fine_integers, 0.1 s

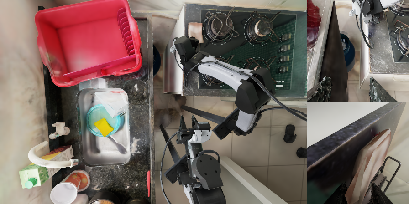R 526 -342 10, 33 -77 -55, 46 -37 81, 28. L 292 1 230, 60 -54 -59, -67 -75 1, 42. Camera 473 58 667, -9 0 -100, -67 -74 6
52561,-34166,970,20251,7182,758,2823,29171,60,23027,23717,-8946,12024,4160

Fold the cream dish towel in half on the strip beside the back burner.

51893,-31892,2273,20267,7036,1048,2972,29193,41,23052,23715,-8950,12023,4182
